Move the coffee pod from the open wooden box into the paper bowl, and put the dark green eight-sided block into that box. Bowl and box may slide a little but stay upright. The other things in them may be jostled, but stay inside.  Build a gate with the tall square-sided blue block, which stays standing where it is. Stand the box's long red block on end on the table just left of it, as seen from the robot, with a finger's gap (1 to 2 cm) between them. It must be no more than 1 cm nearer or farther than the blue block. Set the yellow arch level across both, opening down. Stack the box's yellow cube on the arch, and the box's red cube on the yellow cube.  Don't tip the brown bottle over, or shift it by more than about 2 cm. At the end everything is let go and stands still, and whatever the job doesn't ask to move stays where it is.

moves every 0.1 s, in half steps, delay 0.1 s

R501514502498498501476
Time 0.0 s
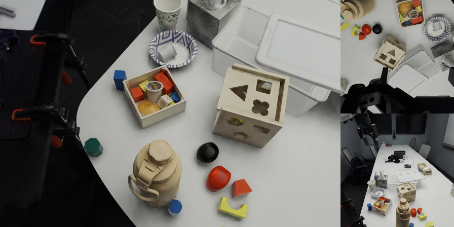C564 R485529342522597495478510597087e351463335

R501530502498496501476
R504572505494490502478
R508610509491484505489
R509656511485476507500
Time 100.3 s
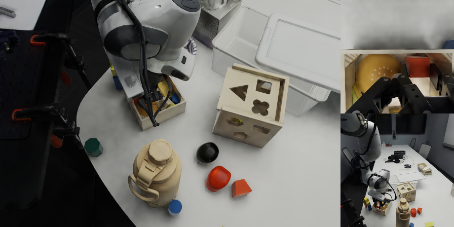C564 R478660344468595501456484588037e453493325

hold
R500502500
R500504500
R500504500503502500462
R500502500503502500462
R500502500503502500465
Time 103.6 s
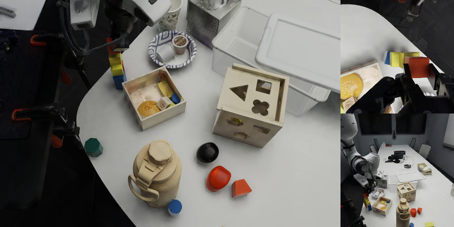C564 R465628362470595513486482597031e427467331

R490518498
R493512498
R495504497
R496500498
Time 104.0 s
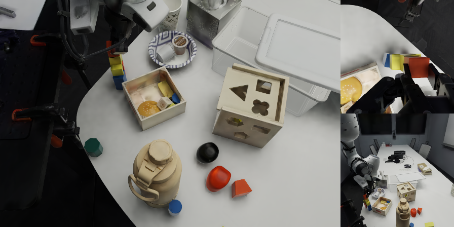C564 R464630363470594514486481597031e429468331

hold
hold
hold
R499498498
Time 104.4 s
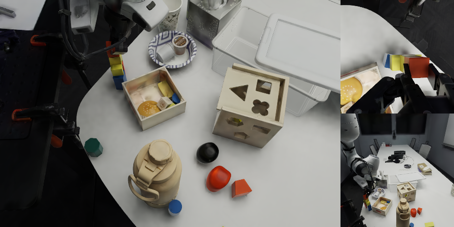C564 R464631363470595512486483597031e429469331

R500496497
R500496494
R500496494
R500496494
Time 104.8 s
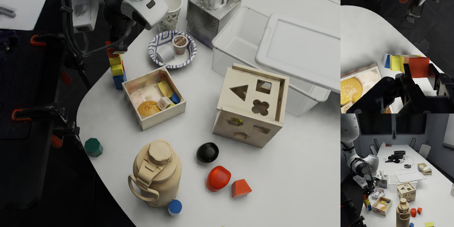C564 R464631363470595511485484598031e429469332

R500496497
R499496498
R497496500
R497498500
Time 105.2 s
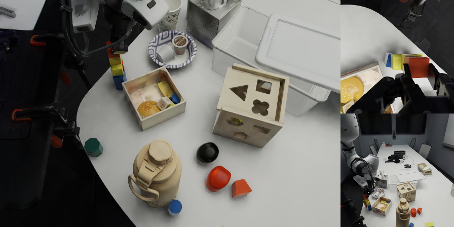C564 R465630362471595511485484598031e429468332

R494498500
R494500500
R494500500
hold
hold
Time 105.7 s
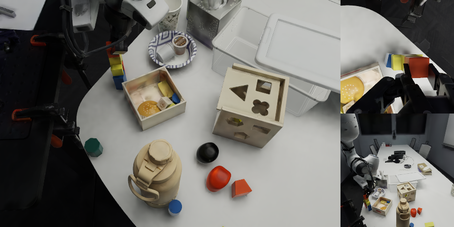C564 R464630362470595511485484598031e429468332

hold
hold
R498500501501500502522
R498500501501500502522
R500500500502500499522
